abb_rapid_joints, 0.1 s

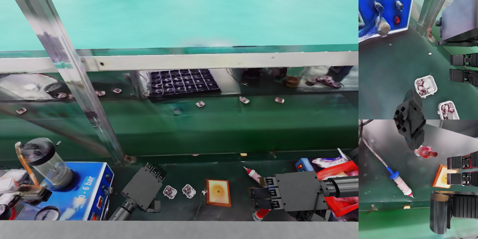R joints -5 69 70 85 -108 -96 -29, 235 -302 154, 16 -5 -99, -45 -89 -3, 59, tips -59 -58 142, -74 -124 141, -51 -144 139, -6 -90 64. L joints -54 -93 -57 111 137 -2 92, 307 128 65, 8 22 -97, 99 -9 6, 72, tips -58 71 137, -71 150 129, -49 176 130, -11 105 32. Torso joints 88. Base. Camera 59 2 755, 66 1 -75, 0 -100 0
T_ROB_R: MoveAbsJ [-4.5,69.4,69.9,84.7,-108.2,-95.8,-29.0], vmax, fine, tool0;
T_ROB_R: g_MoveTo 58.7;
T_ROB_R: Set_thumb [-59.1,-57.7,142.1];
T_ROB_R: Set_index [-74.0,-124.5,140.6];
T_ROB_R: Set_middle [-50.6,-144.0,139.3];
T_ROB_R: Set_ring [-5.6,-90.1,63.9];
T_ROB_L: MoveAbsJ [-53.5,-93.0,-57.5,110.8,137.1,-2.1,92.4], vmax, fine, tool0;
T_ROB_L: g_MoveTo 71.7;
T_ROB_L: Set_thumb [-57.8,71.3,136.6];
T_ROB_L: Set_index [-71.4,150.2,128.8];
T_ROB_L: Set_middle [-49.3,176.2,130.0];
T_ROB_L: Set_ring [-11.1,104.7,32.2];
Set_torso [87.9];
Set_base [0.0,0.0,0.0];

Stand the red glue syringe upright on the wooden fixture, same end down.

T_ROB_R: MoveAbsJ [-5.0,69.4,70.1,84.3,-108.0,-95.8,-29.1], vmax, fine, tool0;
T_ROB_R: g_MoveTo 62.4;
T_ROB_R: Set_thumb [-59.1,-57.9,142.0];
T_ROB_R: Set_index [-73.8,-124.1,140.4];
T_ROB_R: Set_middle [-50.4,-143.5,139.2];
T_ROB_R: Set_ring [-5.7,-90.0,63.8];
T_ROB_L: g_MoveTo 73.9;
T_ROB_L: Set_thumb [-57.7,71.5,136.4];
T_ROB_L: Set_index [-71.0,149.4,128.6];
T_ROB_L: Set_middle [-49.3,176.1,130.0];
